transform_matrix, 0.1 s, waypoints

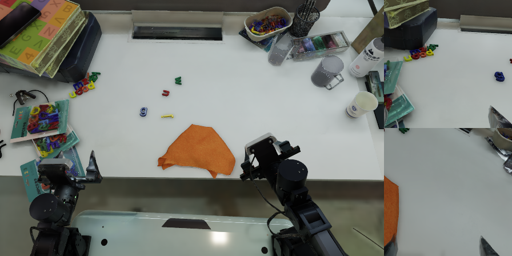R 268 -220 138, 86 22 -45, 39 -87 31, 68. L 243 296 124, 98 -1 -18, -1 -100 4, 88. Camera 13 -31 868, 39 0 -92, 0 -100 0
right matrix: 0.323 0.390 0.862 0.268 0.448 -0.866 0.224 -0.220 0.834 0.314 -0.455 0.138; gripper: 0.068
left matrix: 0.182 -0.006 0.983 0.243 0.038 -0.999 -0.013 0.296 0.983 0.040 -0.181 0.124; gripper: 0.088

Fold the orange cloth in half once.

right matrix: 0.371 0.508 0.778 0.276 0.560 -0.790 0.249 -0.199 0.741 0.343 -0.577 0.132; gripper: 0.059
